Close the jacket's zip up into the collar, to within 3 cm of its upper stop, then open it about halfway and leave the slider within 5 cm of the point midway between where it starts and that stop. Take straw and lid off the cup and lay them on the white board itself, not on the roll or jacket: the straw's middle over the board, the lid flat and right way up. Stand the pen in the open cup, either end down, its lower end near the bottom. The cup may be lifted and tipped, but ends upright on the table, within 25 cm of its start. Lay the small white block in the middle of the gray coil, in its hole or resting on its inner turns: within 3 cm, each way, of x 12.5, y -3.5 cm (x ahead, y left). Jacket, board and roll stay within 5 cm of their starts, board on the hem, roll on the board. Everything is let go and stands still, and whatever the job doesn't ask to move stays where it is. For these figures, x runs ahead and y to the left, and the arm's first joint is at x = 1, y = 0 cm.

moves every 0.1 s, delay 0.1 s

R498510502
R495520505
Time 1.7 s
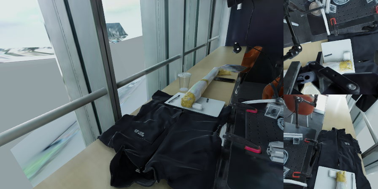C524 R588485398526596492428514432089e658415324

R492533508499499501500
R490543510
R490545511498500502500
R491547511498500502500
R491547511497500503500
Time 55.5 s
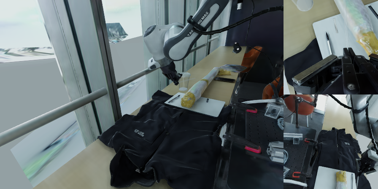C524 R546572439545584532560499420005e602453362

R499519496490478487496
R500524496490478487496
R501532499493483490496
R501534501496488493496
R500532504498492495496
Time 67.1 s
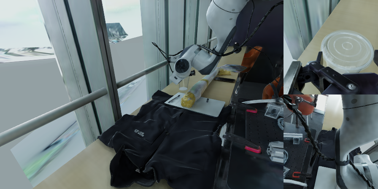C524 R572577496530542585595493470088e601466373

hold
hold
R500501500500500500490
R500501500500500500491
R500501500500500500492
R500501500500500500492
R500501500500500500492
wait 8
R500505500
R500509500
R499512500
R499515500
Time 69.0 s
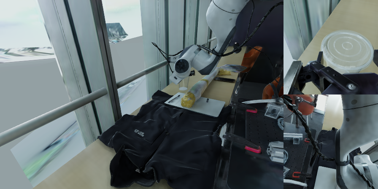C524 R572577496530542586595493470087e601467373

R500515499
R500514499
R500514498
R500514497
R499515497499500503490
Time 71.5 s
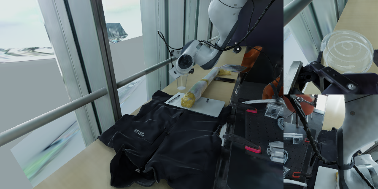C524 R569570499522541589594514470087e602463373

R504491489
R504491490
R503493492
R503497494
R503500498
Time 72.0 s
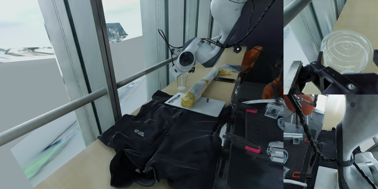C524 R570568496522543588594514470087e603460371

R502502500
R500502502
R499502503
R498501503
R498501503
R498501503
R497502503
R497502503
R497502503
R499501491500500498490
R501500480500500496490
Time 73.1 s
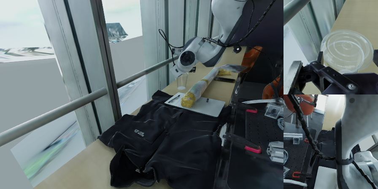C524 R571568496522543588594513470087e603459370

R504499465499500494490
R509497454498501492490
R513492446498501490490
R514488456498502492490
R516486454498502492490
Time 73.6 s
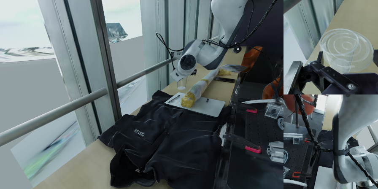C524 R569571484523543587596507471087e601456365

R518485452498502492490
R519486447497502491490
R517487453497502493490
R516487451497502494490
R515488449496501495490
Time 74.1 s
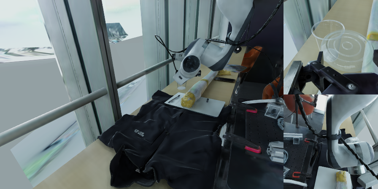C524 R571570470526543586596499471087e602449358

R516488444496501495490
R515488452497501495490
R514487451496501496490
R514487449495500497490
R514488445495500498490
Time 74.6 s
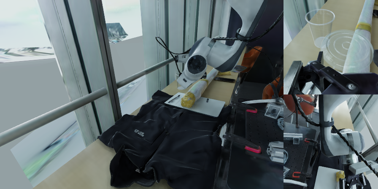C524 R573570455527547584596495472087e605443353

R514487454496500498490
R514486452496500499490
R514487450496500500490
R514487446496500500490
R513487454497500500490
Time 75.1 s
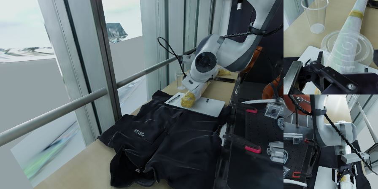C524 R575571441526553581596494473087e609437349

R513487453497500500490
R513489452497501501490
R514490447496501501490
R512489456
R513498460499500501490
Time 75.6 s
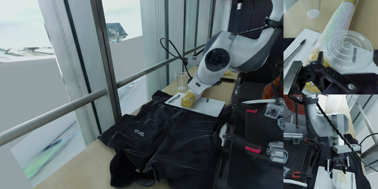C524 R576572423524559577597493475086e613432344

R513507463499500501490
R513510468
R511520475
R508529482501500501490
R506528489
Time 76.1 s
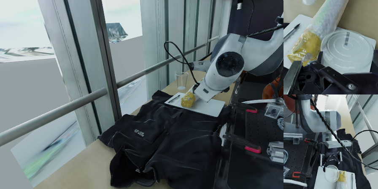C524 R580578413524562575597493475086e612432343

R504532494
R499531497
R495529499
R493525500
R493521501
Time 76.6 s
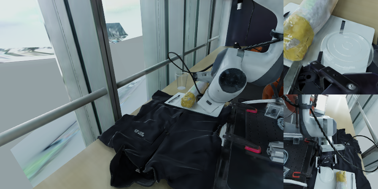C524 R583589411525561575596493473086e605438344

R493518501
R493515500
R493513500
R493509500
R493508500
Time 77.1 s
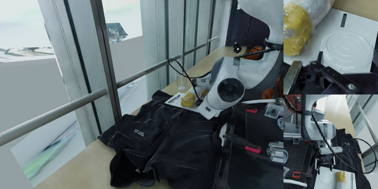C524 R583594411525561575596493474086e601443345

R493508500
R493509499
R493508499
R493506499
R494503500
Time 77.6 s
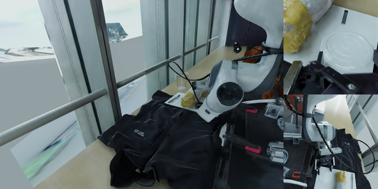C524 R583597411525561575596493474086e599445345

R494501500
R494500500
R495500500
R498500500
hold
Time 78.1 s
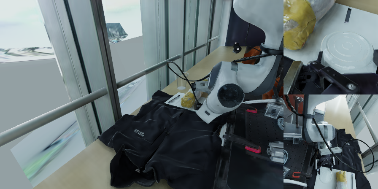C524 R581598410523561576597494476086e598446346

hold
hold
hold
R501498500
R501498500
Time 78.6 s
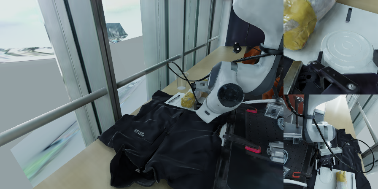C524 R581598411523561576597494476086e599446346

R501498500
R501498500
R501498500
R501498500500500499514
hold
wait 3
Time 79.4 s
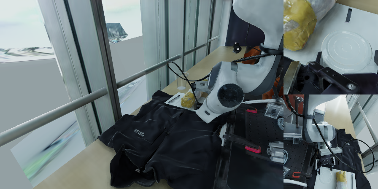C524 R581598411523561576597494476090e599446346

hold
hold
hold
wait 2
R499493494
R498487489
